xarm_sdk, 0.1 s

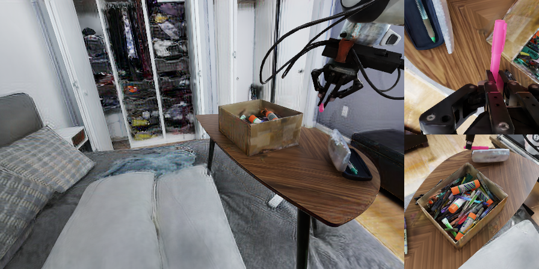R 491 -52 150, 30 4 -95, 73 64 26, 10. Camera 47 463 315, 88 -26 -40, -31 -95 -4
arm.set_servo_cartesian([491.0, -51.9, 149.6, 164.9, 9.5, 128.6])
arm.set_gripper_position(98)

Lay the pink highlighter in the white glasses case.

arm.set_servo_cartesian([445.0, -63.0, 157.2, 161.6, 10.2, 131.4])
arm.set_gripper_position(4)
